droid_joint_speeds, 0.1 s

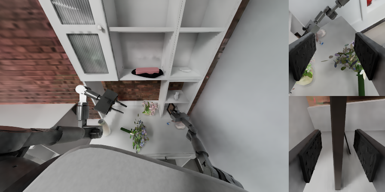R joints 133 -97 -75 -27 81 29 -99, 785 -149 84, 84 47 -25, 45 -88 -12, 37. L joints -119 -82 77 -111 101 -116 -112, 422 266 364, 8 -88 -46, -93 10 -35, 47. Torso joints 273. Base. Head 14 37. Camera 54 14 803, 77 20 -60, 25 -97 0

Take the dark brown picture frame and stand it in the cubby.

[-0.27, 0.07, -0.23, -0.85, -0.60, 0.12, 1.13, 0.55, 0.00, 0.00, 0.00, 0.00, 0.00, 0.00, 0.00, 0.50, 0.000, 0.000, 0.000, 0.01, 0.00, 0.00]
